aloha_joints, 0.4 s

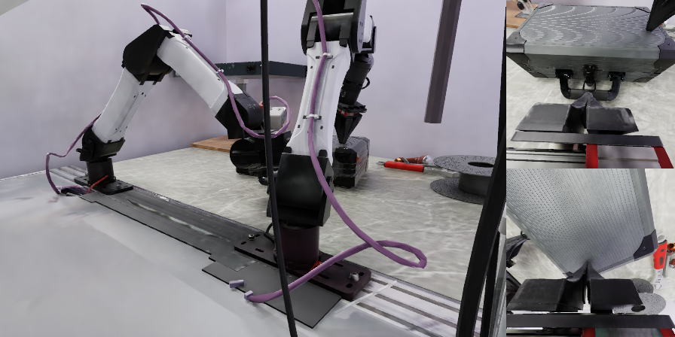R joints 16 124 116 -70 -20 -56, 424 -155 116, 9 38 -92, 96 -28 -2, 0. L joints -75 133 91 -43 -77 -85, 267 -73 47, 95 23 -23, 24 -97 2, 0. Camera -373 -551 264, 73 64 -26, 66 -75 -1
[-1.305, 2.314, 1.597, -0.752, -1.344, -1.485, 0.00, 0.272, 2.165, 2.019, -1.224, -0.346, -0.970, 0.00]

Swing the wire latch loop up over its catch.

[-1.264, 2.240, 1.574, -0.653, -1.293, -1.313, 0.00, 0.277, 2.166, 2.001, -1.215, -0.326, -0.965, 0.01]
